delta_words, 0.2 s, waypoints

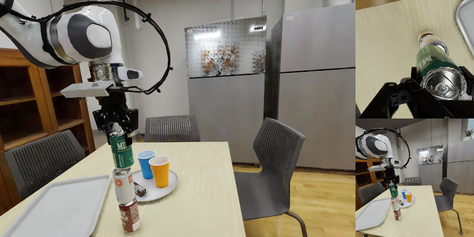R -184 182 517, 1 100 0, -93 1 37, 59. Camera 485, -2 24 97, 100 8 0

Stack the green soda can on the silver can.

R left 7 down 2 near 1 tipleft 1 close 40
